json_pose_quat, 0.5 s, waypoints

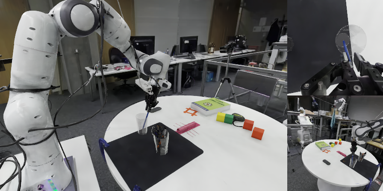R 531 160 165, -24 11 -96, 2 99 11, 18. Camera 131 -582 590, 42 83 -37, 89 -46 -2
{"arm": {"position": [0.531, 0.160, 0.165], "rotation": [0.122, -0.004, -0.991, -0.055], "gripper": 0.018}}

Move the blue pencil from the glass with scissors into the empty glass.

{"arm": {"position": [0.536, 0.157, 0.199], "rotation": [0.125, -0.008, -0.991, -0.053], "gripper": 0.080}}
